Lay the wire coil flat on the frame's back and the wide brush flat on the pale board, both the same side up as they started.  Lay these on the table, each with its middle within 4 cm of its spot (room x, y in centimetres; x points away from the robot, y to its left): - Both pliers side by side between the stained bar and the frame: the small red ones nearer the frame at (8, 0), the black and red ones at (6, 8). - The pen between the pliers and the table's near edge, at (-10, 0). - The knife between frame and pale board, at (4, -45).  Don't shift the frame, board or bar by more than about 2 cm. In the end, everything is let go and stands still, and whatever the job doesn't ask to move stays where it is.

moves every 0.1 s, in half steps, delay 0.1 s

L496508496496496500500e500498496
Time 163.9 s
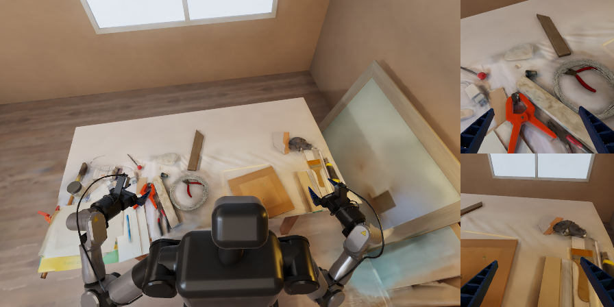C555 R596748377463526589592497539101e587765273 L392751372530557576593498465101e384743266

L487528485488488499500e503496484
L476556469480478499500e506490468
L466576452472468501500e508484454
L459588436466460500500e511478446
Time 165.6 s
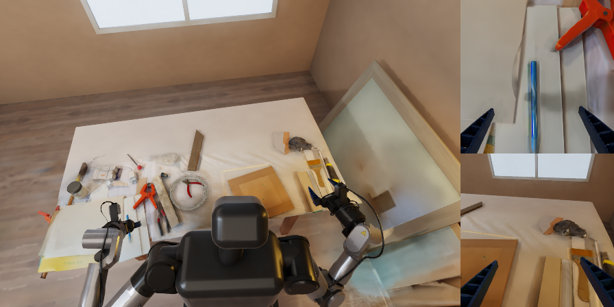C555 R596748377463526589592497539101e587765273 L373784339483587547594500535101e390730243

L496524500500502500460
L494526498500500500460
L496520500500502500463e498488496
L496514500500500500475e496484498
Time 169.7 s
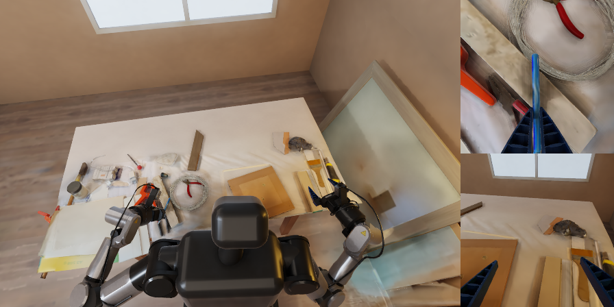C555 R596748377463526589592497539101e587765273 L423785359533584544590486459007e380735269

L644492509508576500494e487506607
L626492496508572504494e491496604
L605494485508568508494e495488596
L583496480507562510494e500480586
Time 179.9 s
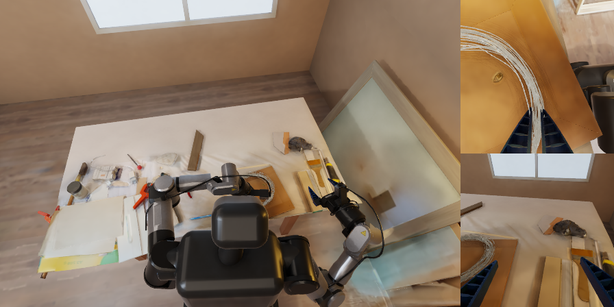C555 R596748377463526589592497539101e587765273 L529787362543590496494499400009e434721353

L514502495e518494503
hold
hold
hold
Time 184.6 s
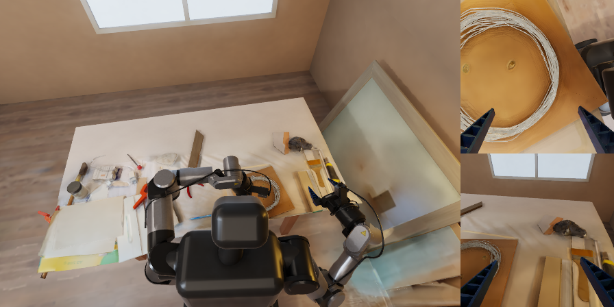C555 R596748377463526589592497539101e587765273 L516781371532595500478508403100e433709354

L397526559511520519500e462480494
L389524557507518518500e460480492
L385520554505520518500e458480490
L379518552505520518500e459480488
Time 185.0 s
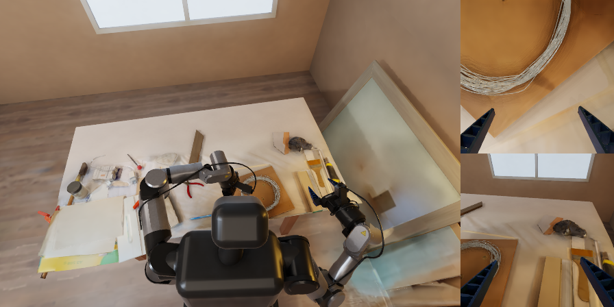C555 R596748377463526589592497539101e587765273 L494786382519598502460510409100e425705352

L380514546505518516500e459480486
L380510538503518516500e459480484
L384508532501518514500e463480484
L391504527499516514500e465482484
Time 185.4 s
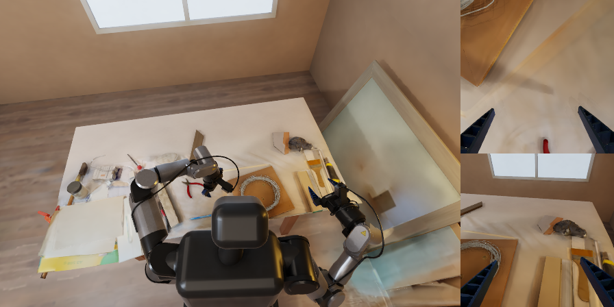C555 R596748377463526589592497539101e587765273 L470789390509600502445507417100e417701349

L397502523499514512500e469484484
L409500516498514508500e471486485
L421500512498510508500e475488487
L437498509500508506500e481490489
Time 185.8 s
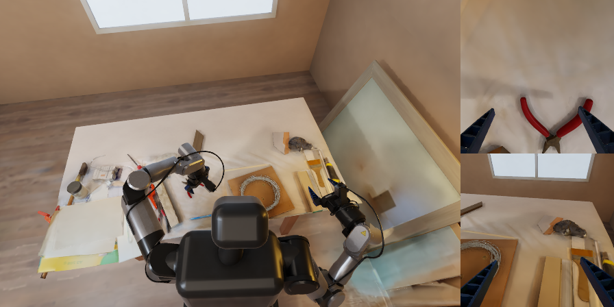C555 R596748377463526589592497539101e587765273 L451789394502600501436502423100e411698346

L454498504500506504500e484492491
L472498503e490496494
L490498502e498498498
hold
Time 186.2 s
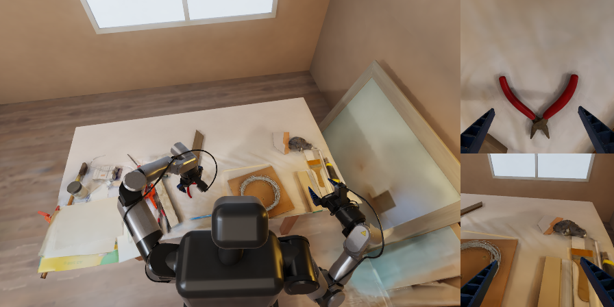C555 R596748377463526589592497539101e587765273 L444789394500600500434500425100e409697345

hold
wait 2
L500510500
L500518498
L498522496
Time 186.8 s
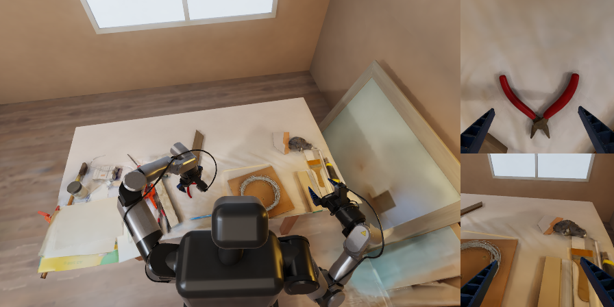C555 R596748377463526589592497539101e587765273 L444790394500600501434501424100e408698345

L502520494
L502516494
L502514494
L502512496
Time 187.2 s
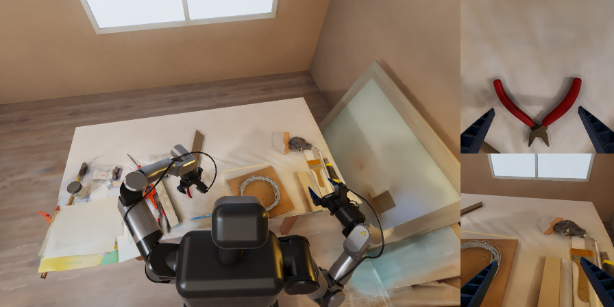C555 R596748377463526589592497539101e587765273 L444793394500600501435501424100e408699345

L502512496
L502514496
L500510496
L500506496
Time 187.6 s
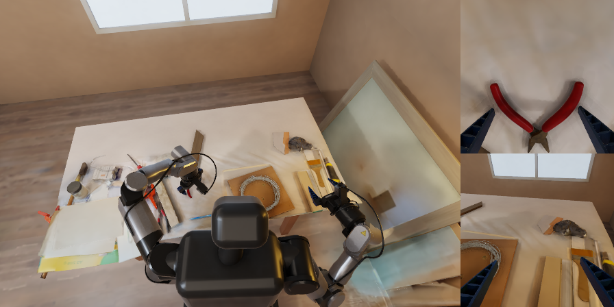C555 R596748377463526589592497539101e587765273 L444795394500600501434501425100e409700345

L502502498
L502502498
L502502498
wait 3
L500502498500500500460
L500500500500500500460
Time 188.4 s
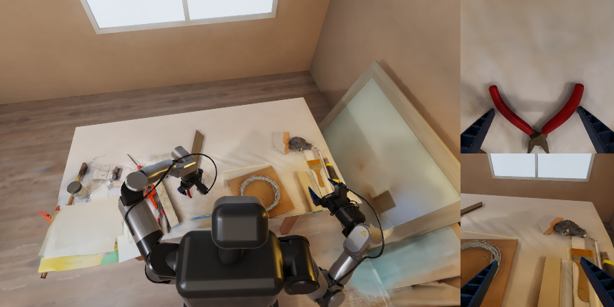C555 R596748377463526589592497539101e587765273 L444795393500600501434500425086e409700345

L500500500500500500460
L500500500500500500460
L500500500500500500460
L500500500500500500462
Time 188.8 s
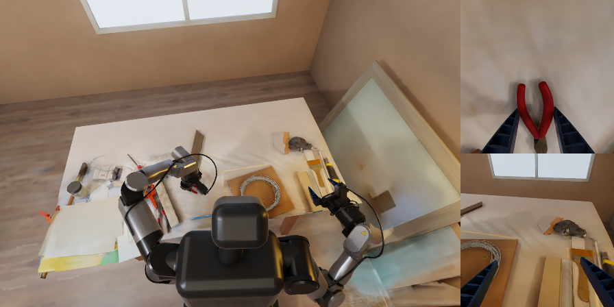C555 R596748377463526589592497539101e587765273 L444795393500600500434500425036e409700345

L500500500500500500465
L500500500500500500465
L500500500500500500465
L500484500
L500468500
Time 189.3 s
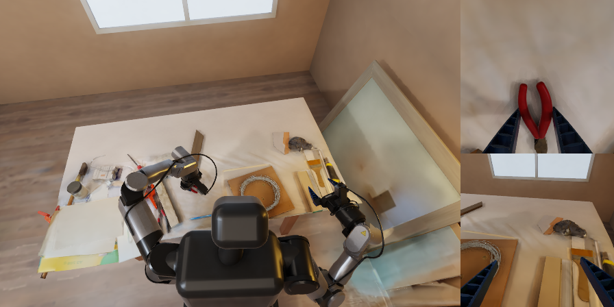C555 R596748377463526589592497539101e587765273 L444795393500600500434500425036e409700345

L500474504
L502488504
hold
hold
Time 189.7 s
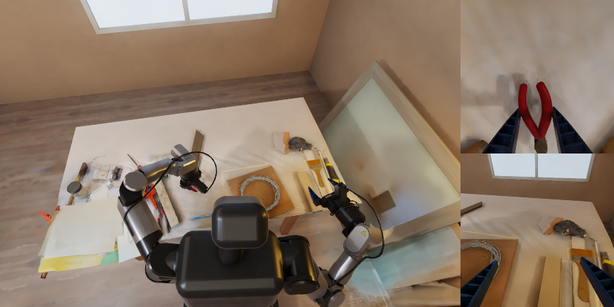C555 R596748377463526589592497539101e587765273 L444792393500600500434500425036e409698345

hold
L516498499500514500490
L532498498500530500490
L546498496500538500490
L546498494500538500490
L544498494500538500490
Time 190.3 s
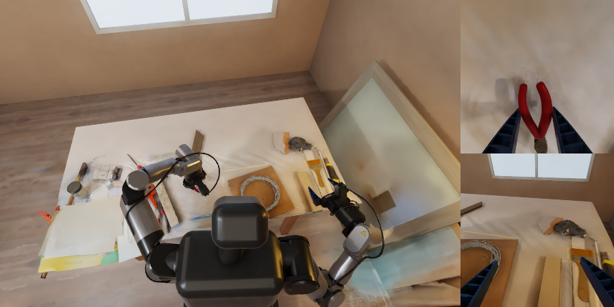C555 R596748377463526589592497539101e587765273 L452791393500600500418500443036e412699347

L540498496500534500490
L528498497500520500490
L522500497500520500490
L522502499500524500490
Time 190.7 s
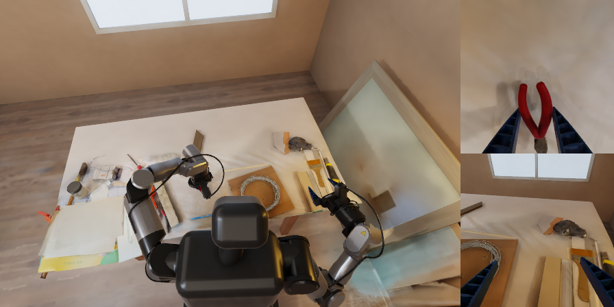C555 R596748377463526589592497539101e587765273 L458791392500600500408500460036e415699348

L522502499500520500490e518490505
L514506501502510500490e514492505
L506510502
L504514498
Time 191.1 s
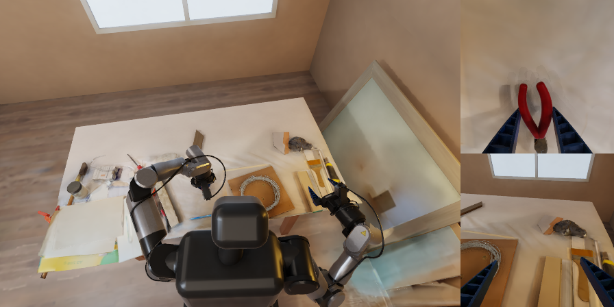C555 R596748377463526589592497539101e587765273 L461792392500600501405500468036e417698349

L502514496498502500490
L502512498
L502512500
L504510500500502500490
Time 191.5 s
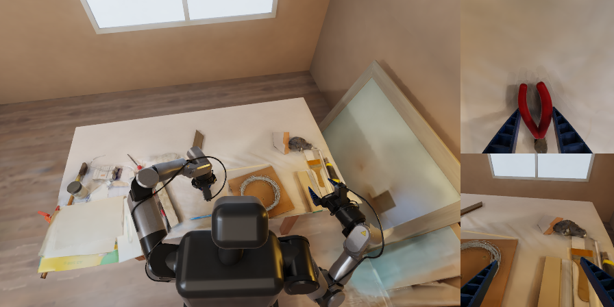C555 R596748377463526589592497539101e587765273 L461794392500600500405500469036e418699349

L500508500
hold
hold
hold
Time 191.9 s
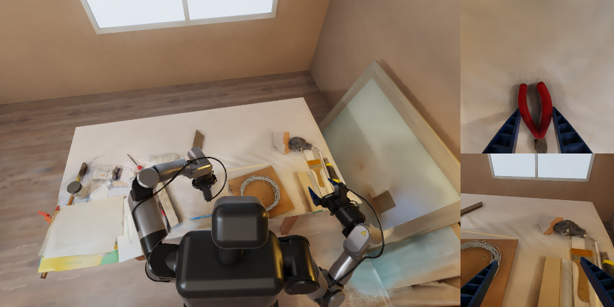C555 R596748377463526589592497539101e587765273 L462795392500600500405500470036e418700350

hold
L500500500500500500514
L500500500500500500514
L500500500500500500511
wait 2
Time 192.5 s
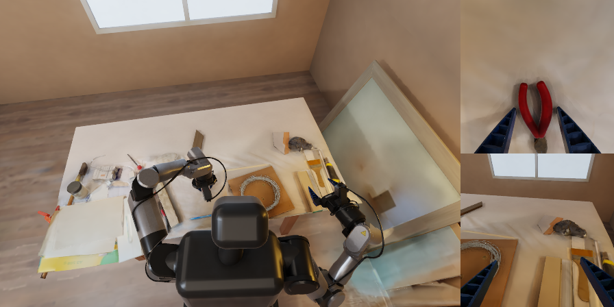C555 R596748377463526589592497539101e587765273 L461795392500600500405500470048e418699350

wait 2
L500480500
L500460500
L502468502
L502488500
hold
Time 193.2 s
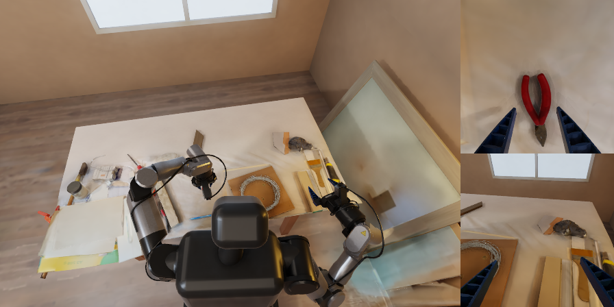C555 R596748377463526589592497539101e587765273 L462790392500600500405500470048e418697349

hold
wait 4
L488498499e492496496
L454494494500502504500e475486487
L411488486498506508500e453476474
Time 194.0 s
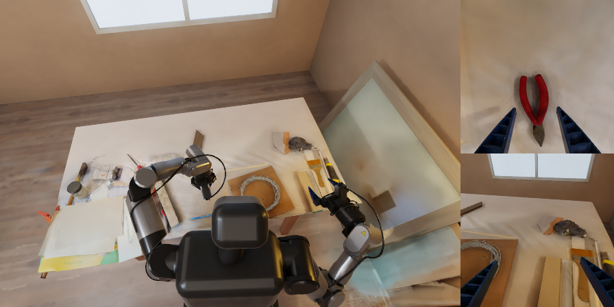C555 R596748377463526589592497539101e587765273 L458790391499600500404499471048e414695347

L375484470496506510500e432468459
L354482451492504510500e419464442
L347484426488504507500e414462426
L356486407486504501500e412466412
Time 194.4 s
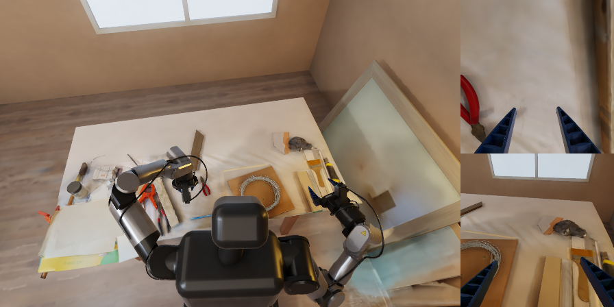C555 R596748377463526589592497539101e587765273 L430786381493600494403492476048e400689336

L375490390484504495500e417472402
L402496381484502491500e427482398
L430500384487502489500e441490403
L457502398489502487500e454496414
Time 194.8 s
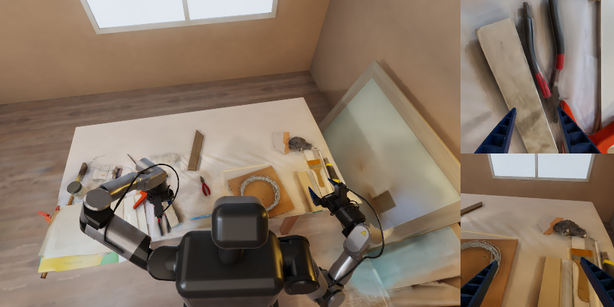C555 R596748377463526589592497539101e587765273 L409785358498599484402495480048e386685318

L478504421493500488500e469500432
L490504451496500492500e482502459
L497502482e493502484
hold
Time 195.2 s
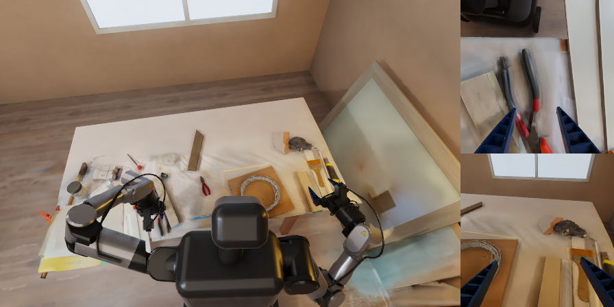C555 R596748377463526589592497539101e587765273 L406785347504598480402500480048e380685307

hold
hold
hold
L500516502500498500479
L500528502500496500479
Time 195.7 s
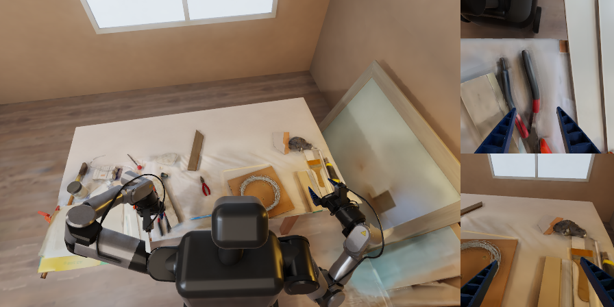C555 R596748377463526589592497539101e587765273 L406786347504598481402501480039e380685307

L498530500498496500488
L498526500
L498520500
L498516500500498502500e494520504
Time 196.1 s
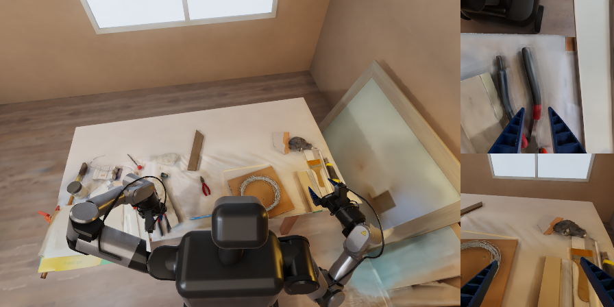C555 R596748377463526589592497539101e587765273 L406791347505598480402501478028e380687309

L498514502e494522502
L500514498
L500512500
L500510502500498500500
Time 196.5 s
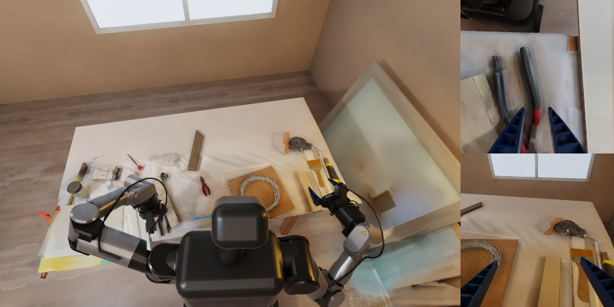C555 R596748377463526589592497539101e587765273 L406794347505598480403500478028e380689310

L498510502
L498508500
L500504500e494516498
Le494514498
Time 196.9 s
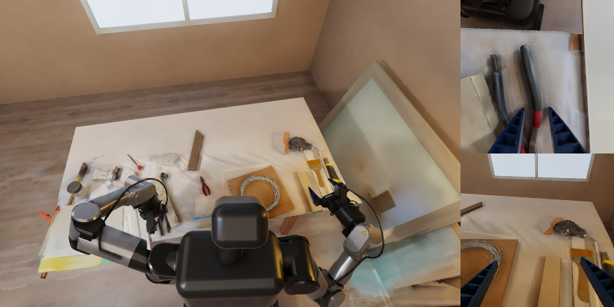C555 R596748377463526589592497539101e587765273 L406795347505598481403500477028e380690310

hold
hold
hold
hold
